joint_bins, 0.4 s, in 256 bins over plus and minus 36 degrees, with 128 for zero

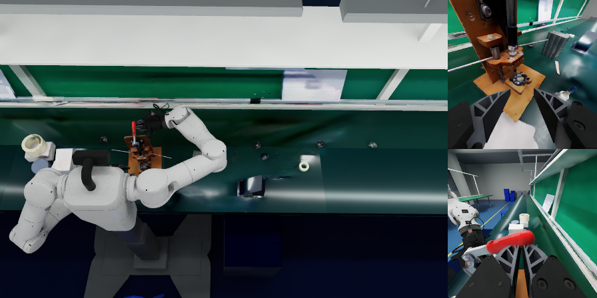R joints -17 -32 -5 -91 67 -10 54, 401 -37 286, -5 96 -27, 100 5 -1, 0. L joints 126 -61 -68 -129 -2 30 -18, 247 6 99, 50 -63 -60, -74 -66 8, 53. Camera -487 -469 1817, 45 0 -89, 1 -100 1

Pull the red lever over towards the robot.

135 152 130 92 129 140 121 0 128 128 128 128 128 128 128 153
